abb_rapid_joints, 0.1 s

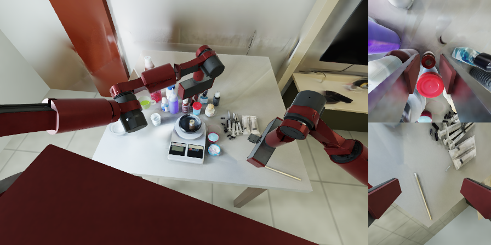R joints 166 -81 -155 -97 56 109 0, 482 -141 107, 34 0 -94, 90 -28 33, 92. L joints -140 -105 137 -48 -17 94 -94, 674 180 64, 11 13 -99, 77 -64 0, 29. Torso joints 568. Base. Head 20 54. Camera 93 23 711, 55 19 -81, 34 -94 1
T_ROB_R: MoveAbsJ [165.6,-80.5,-155.2,-96.8,56.4,109.1,0.5], vmax, fine, tool0;
T_ROB_R: g_MoveTo 91.8;
T_ROB_L: MoveAbsJ [-139.8,-105.1,137.2,-47.9,-16.8,94.1,-94.1], vmax, fine, tool0;
T_ROB_L: g_MoveTo 28.6;
Set_torso [568.3];
Set_base [0.0,0.0,0.0];
Set_head [19.5,54.4];

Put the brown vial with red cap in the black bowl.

T_ROB_R: g_MoveTo 91.6;
T_ROB_L: MoveAbsJ [-139.7,-105.1,137.2,-47.6,-16.8,93.7,-94.1], vmax, fine, tool0;
T_ROB_L: g_MoveTo 28.1;
Set_base [-0.1,0.0,0.0];
